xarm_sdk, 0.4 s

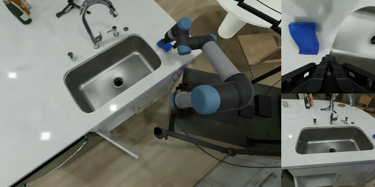R 106 -465 922, 19 -36 -91, 88 48 0, 1. Camera 487 121 1781, -10 -29 -95, -94 34 0
arm.set_servo_cartesian([106.3, -465.2, 922.1, -179.8, 24.0, 118.9])
arm.set_gripper_position(14)

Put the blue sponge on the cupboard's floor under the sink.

arm.set_servo_cartesian([69.5, -465.8, 917.5, -180.3, 28.8, 121.6])
arm.set_gripper_position(415)
